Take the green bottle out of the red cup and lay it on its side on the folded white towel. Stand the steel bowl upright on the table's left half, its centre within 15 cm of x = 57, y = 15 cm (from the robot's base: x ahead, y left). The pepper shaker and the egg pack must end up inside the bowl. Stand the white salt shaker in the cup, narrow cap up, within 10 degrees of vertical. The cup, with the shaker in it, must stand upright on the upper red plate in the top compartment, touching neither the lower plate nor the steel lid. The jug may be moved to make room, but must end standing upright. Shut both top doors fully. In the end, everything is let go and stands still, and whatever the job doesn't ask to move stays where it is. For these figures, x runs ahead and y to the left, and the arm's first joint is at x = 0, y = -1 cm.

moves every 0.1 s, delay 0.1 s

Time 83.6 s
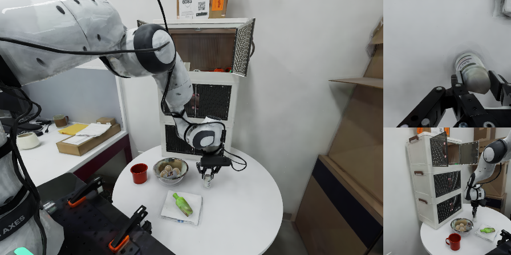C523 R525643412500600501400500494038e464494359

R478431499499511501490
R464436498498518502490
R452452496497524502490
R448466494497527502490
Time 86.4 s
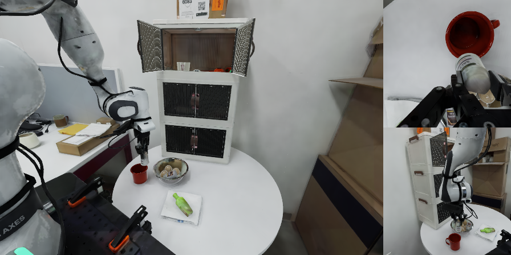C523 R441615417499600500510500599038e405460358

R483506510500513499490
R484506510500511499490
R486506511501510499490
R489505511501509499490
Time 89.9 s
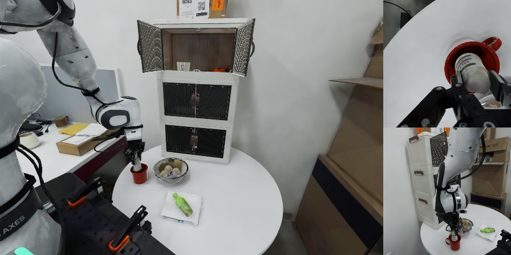C523 R430627419498600498537502593038e397470363

R507535505502498498490
R506532505502499498490
R505526504502499498490
R505523504502499498490
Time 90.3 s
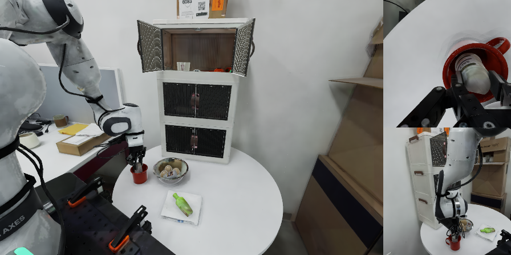C523 R430635420499600498537502593038e399476366

R504520504502498498490
R504519503502498498490
R505519503502498498490
R505519502502499499490
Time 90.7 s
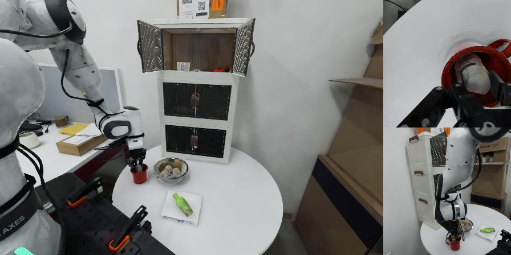C523 R430639420499600498537502593038e399480367

R505519502
R505517502502499499490
R505514502503499498490
R505511503503499498490
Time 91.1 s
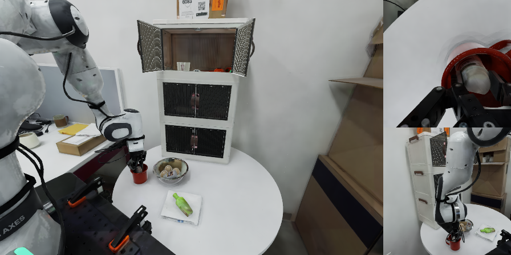C523 R430641420499600498537502593038e399482368

R504509502502498498490
R504508502
R505508502
R504508501
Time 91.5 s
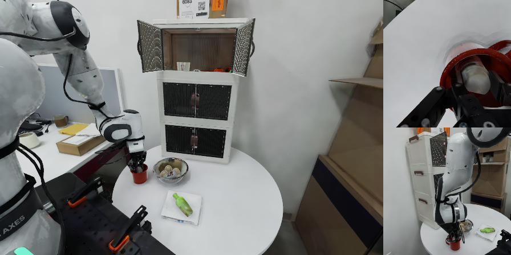C523 R430642420499600499537501593038e400483369

R503506500
R502503500
hold
hold
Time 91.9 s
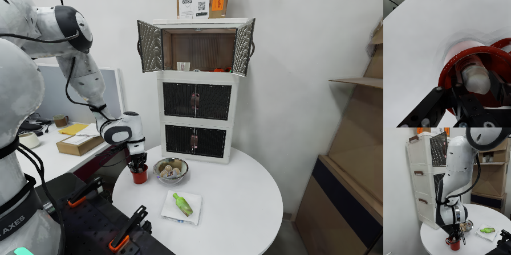C523 R432644420501600500536500593038e401484369

R499498501
hold
hold
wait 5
R499499499500500500514
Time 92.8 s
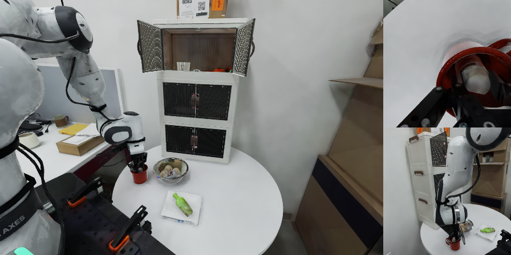C523 R431644421501600500536500593038e401484369

R499499499500500500506
R499499499500500500506
hold
hold
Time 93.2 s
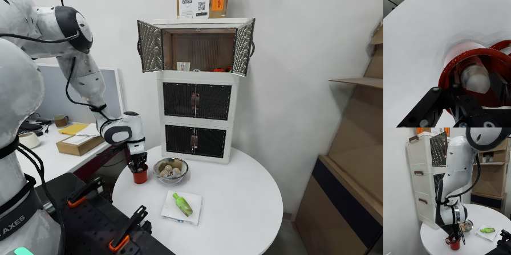C523 R431644421501600500536500593043e401484369

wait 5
R500487499
R500475499
R501462498501501501500
R501454497
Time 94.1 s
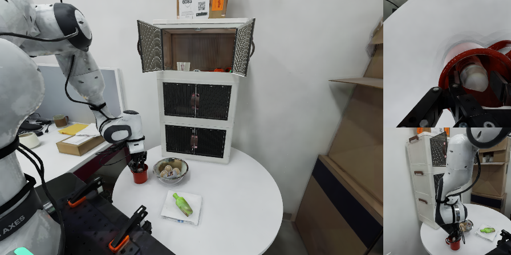C523 R431641421500600501536499593044e401482368

R502461490505506506516
R503471483508511511516
R505483479512514515521
R509490479514515516511
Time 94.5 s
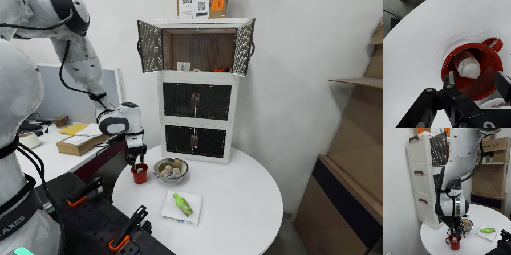C523 R430632419496600507542495591057e406472365

R511493484514514516514
R509494492511511512509
R507495494512512512507
R501498495514513513507
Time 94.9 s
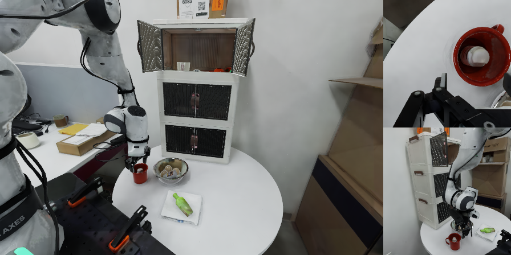C523 R435629412483596522557491582074e428468364

R497499494516514515507
R501502494517515516512
R506503495518516516506
R508507498518517516506
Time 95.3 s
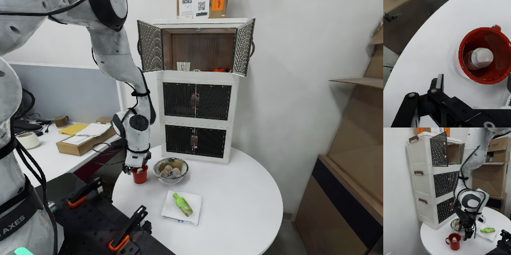C523 R432631409473588538569491571087e434467362

R509511500518517515500
R508518502518518515500
R507526504518518515500
R507523504513513511500
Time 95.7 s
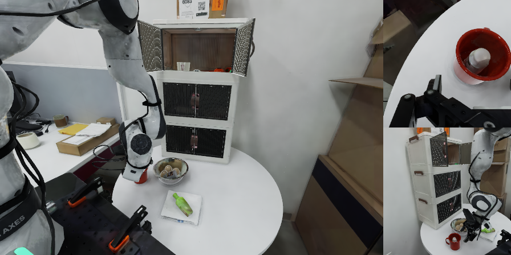C523 R433632408468577555580491559087e441469361

R508525504511512510500e530537504
R508523506510511509500
R508522509511511508500
R507520510509509506500
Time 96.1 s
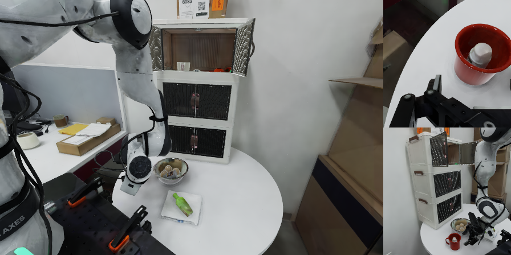C523 R433637407466566567588495548087e449477362

R507520509508508506500
R506518509507508506500
R507518509507508506500
R507518508507508506500
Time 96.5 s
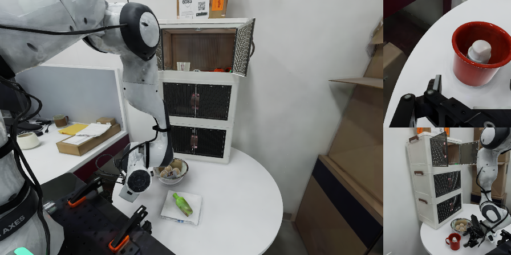C523 R433640407467560573590497543087e453483362

R507519507507509506500
R507517507506507504500
R507514506504506503500
R507511506503504501500
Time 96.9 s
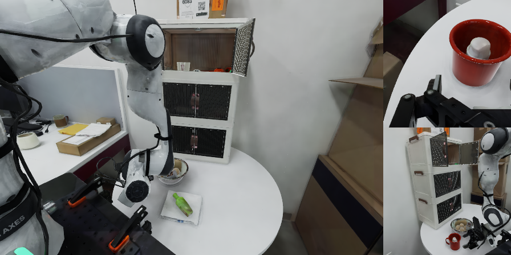C523 R433643408468555577592500538087e456488362

R507509507502503501500
R507507506502503500500
R507507506502503501500
R506507504502502501500
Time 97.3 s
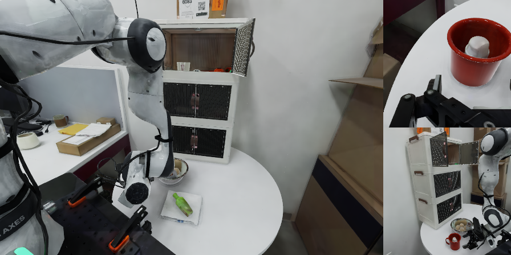C523 R433644409469554578593500537087e457490362

R504506502
R502504500
hold
hold
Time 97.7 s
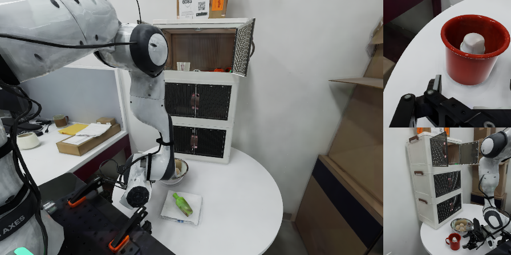C523 R435645409470553579594500535087e458492362

R499498500
R499498500
R499498500
R499498500
R499498500
R499498500
R499498500
R499498500
R496501508
R494505515
R493506519
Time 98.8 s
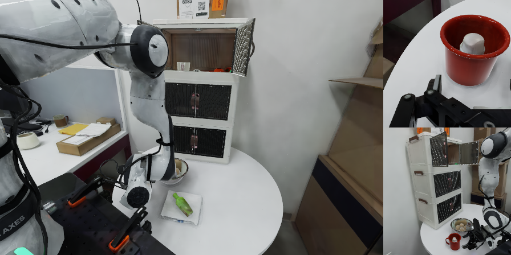C523 R434645411470552580593500536087e458493362

R493508518
R493511515497500500500
R494512513496501500500
R496512509496502500500
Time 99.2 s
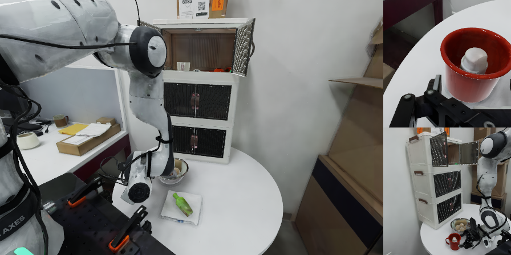C523 R432644416468550580593499538087e457493363

R497512508496503500500
R498512508496503500500
R498512508496503500500
R498512508496503501500
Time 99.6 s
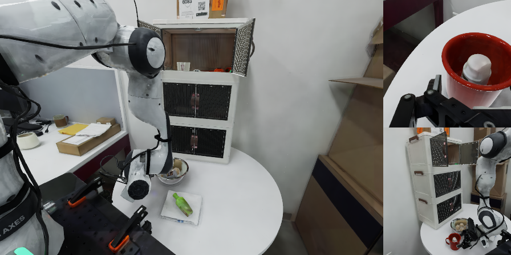C523 R431644419468551580593498538087e456493364

R498512509496503501500
R498512509496503501500
R499512507496503500500
R500512504496503500500
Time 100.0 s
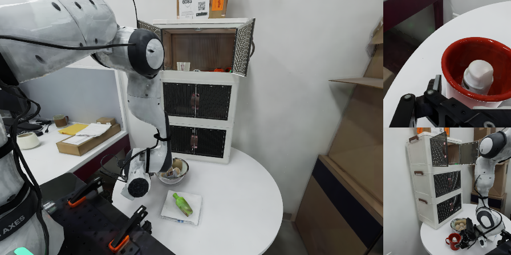C523 R430644421468551580593498538087e455493364

R501512501496503501500
R501511500496502501500
R501511500496502501500
R501510500497502500500
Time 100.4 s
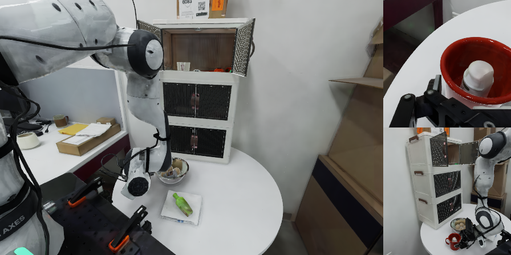C523 R430646422469552580593499537087e454494365

R500507500
R500504500
hold
hold
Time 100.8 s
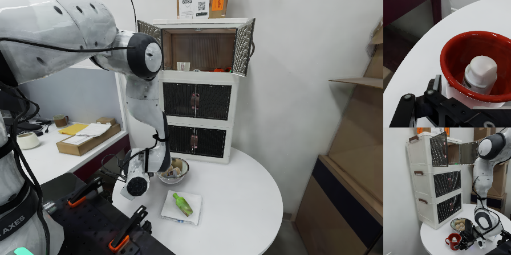C523 R429648422470553579593500536087e453495365

R502499499
R502499499
R501498499
R501498499
hold
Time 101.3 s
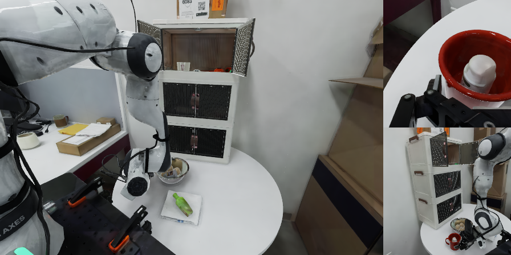C523 R430648422470553579593500535087e453495365

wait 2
R500498500
R500498500500500500460
R500498500500500500460
R500498500500500500460
R499498500500500500460
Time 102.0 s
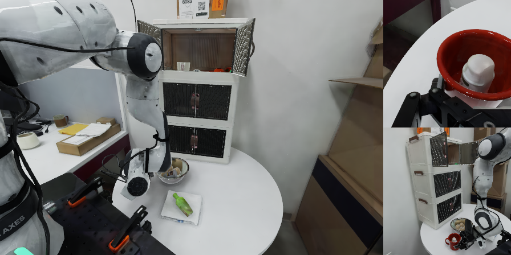C523 R430648422470553579594500535080e453495365

R499498500500500500460
R499498500500500500460
R499498500
R499498500
R499498500
R499498500
R497484500
R495470501
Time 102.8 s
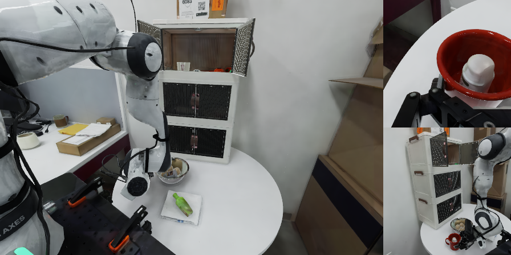C523 R430647422470554579593500536080e453493365

R493449502
R491432502
R499421503500501500490
R507415503501502501490
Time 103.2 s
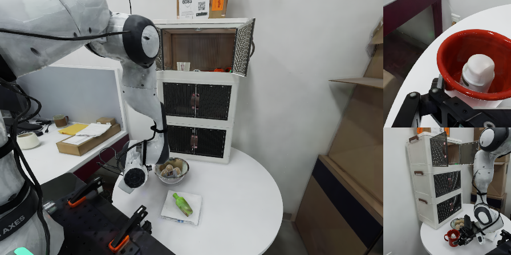C523 R428633423470553579593499536080e451481362

R524417505501504501490
R536421506502505501490
R544424507502506501490
R547427507503505501490
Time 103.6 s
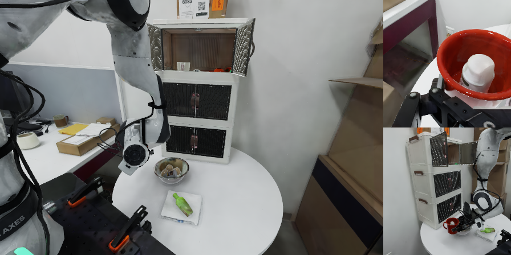C523 R436611427474552581595499531080e449462354

R547429507503504501490
R547430508503504501490
R546431509503504501490
R546431509503504501490
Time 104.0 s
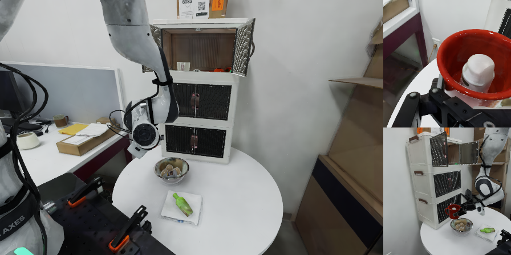C523 R450591430479550584597499525080e447448342

R546431509503504501490
R547431509503504501490
R548431509503504501490
R548432510503504501490
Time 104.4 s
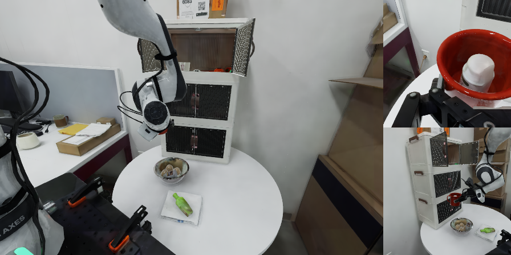C523 R463571433483548586598499520080e443439332

R549433511503504500490
R551433513503504500490
R552433514503504500490
R552434515503504500490
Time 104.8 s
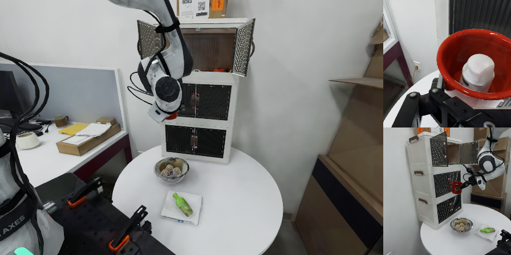C523 R474554435487545588599499515080e439433323

R553434516503504500490
R553435516503504500490
R554436516502505500490
R554436516502505500490
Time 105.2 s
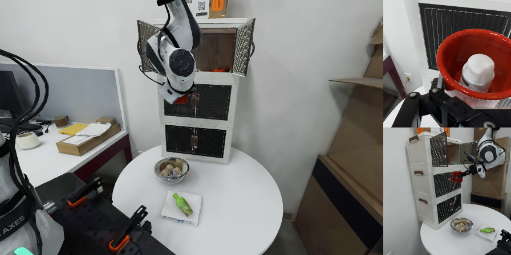C523 R488534439491542590599500510080e436430317

R554437517502505500490
R555436517502504500490
R555438519502504500490
R556439521502505500490
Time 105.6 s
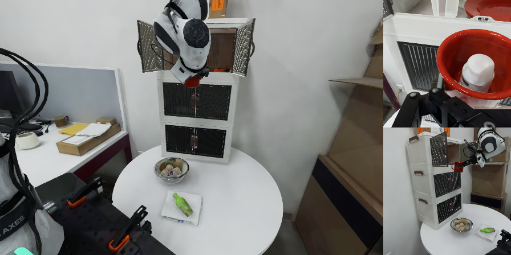C523 R503512443496539592600500504080e435429313

R551450527501504499490
R546460533501503499490
R539476540
R535489546
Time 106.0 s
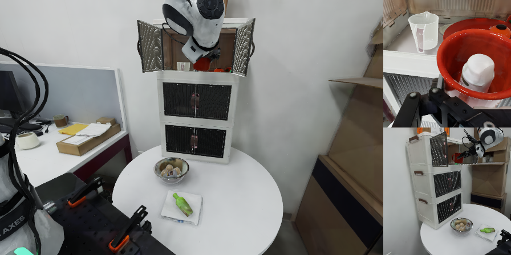C523 R513496449500537593600500500080e437429315

R530501553
R527506558
R524508556
R524508557
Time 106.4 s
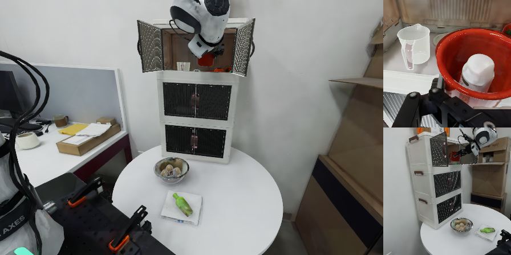C523 R517494459500537593600501500080e441433321

R525508558
R524507554
R524508553
R524510553
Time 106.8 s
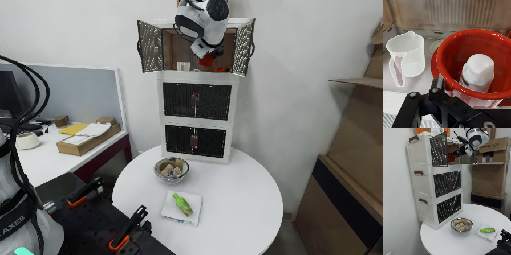C523 R519495472499537593600501500080e445439330

R523515550
R521521548
R519528543
R518530537
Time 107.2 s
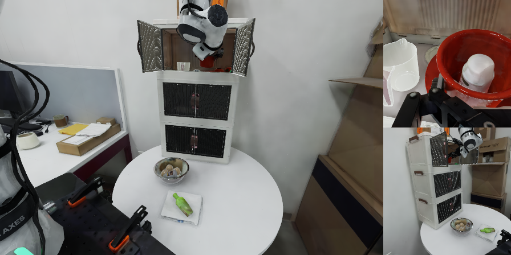C523 R521497483499537593600501501080e449446338

R517526529499502498490
R516522526498502498490
R515518523497501498490
R513515522497500498490
